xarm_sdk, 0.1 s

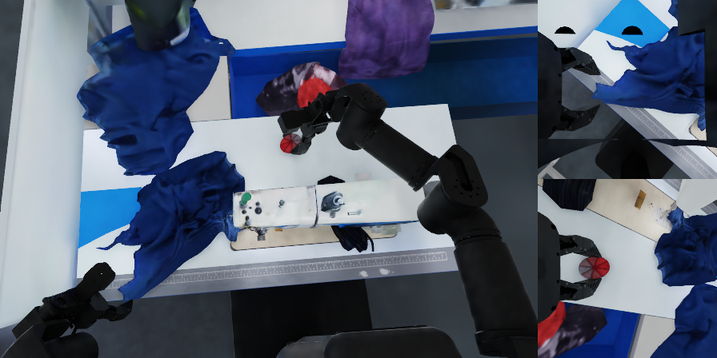R 553 15 15, -10 33 -94, 96 30 0, 53. L 146 532 57, 4 -6 -100, -76 -65 0, 74. Camera 240 121 948, 21 -3 -98, -8 -100 1
right.set_servo_cartesian([552.8, 14.8, 15.1, -180.0, -20.0, 107.2])
right.set_gripper_position(416)
left.set_servo_cartesian([146.2, 532.1, 57.3, 179.8, -4.0, -49.2])
left.set_gripper_position(582)

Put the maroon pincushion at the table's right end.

right.set_servo_cartesian([553.3, 13.3, 19.3, -180.0, -20.0, 107.2])
right.set_gripper_position(316)
left.set_servo_cartesian([146.2, 532.1, 57.3, 179.8, -3.9, -49.1])
